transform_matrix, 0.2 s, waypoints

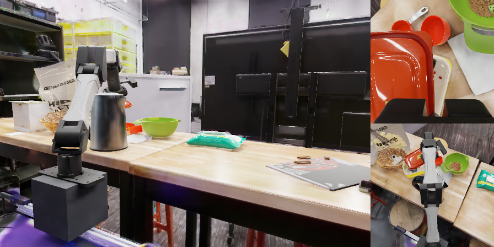R 444 280 147, 37 18 -91, -47 -81 -35, 1. Camera -469 -600 252, 88 45 -14, 46 -89 2
matrix: 0.802 -0.467 0.372 0.444 -0.555 -0.813 0.177 0.280 0.220 -0.349 -0.911 0.147; gripper: 0.001

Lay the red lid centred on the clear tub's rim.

matrix: 0.810 -0.466 0.356 0.439 -0.547 -0.819 0.173 0.297 0.210 -0.335 -0.918 0.138; gripper: 0.000
